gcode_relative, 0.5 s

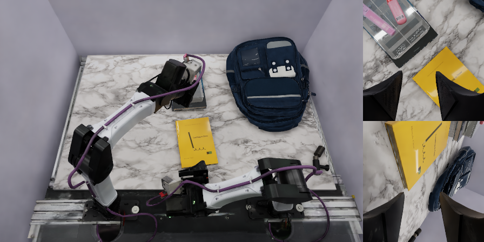R 131 -31 77, 84 7 -54, 53 7 84, 54. L 386 23 194, 61 -45 -65, -59 -81 0, 50. Camera -160 42 958, 49 0 -87, -1 -100 0

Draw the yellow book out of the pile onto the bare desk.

T1 G91 G1 X0.0 Y0.5 Z0.5 A0.4 B-0.2 C0.0 S55.5
T2 G91 G1 X-0.1 Y-0.4 Z-1.3
